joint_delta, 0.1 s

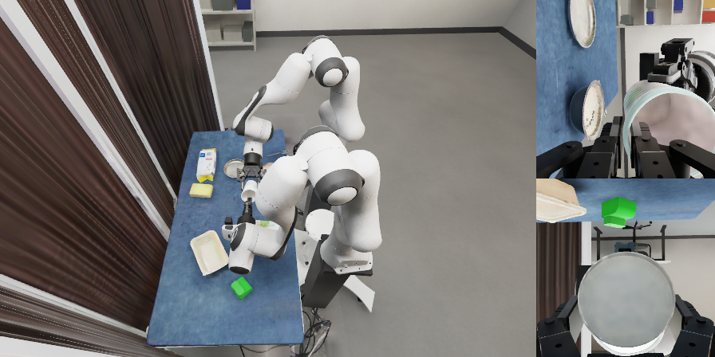R joints 34 10 -22 -146 94 104 -19, 393 49 199, -3 97 -25, -100 -3 0, 59. L joints 10 13 4 -146 -74 96 24, 392 110 177, 2 -98 -21, 1 -21 98, 6. Camera 265 714 1116, 5 -62 -78, -100 -7 -1

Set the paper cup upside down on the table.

R501503500502499499502499 L500501501502502499500518
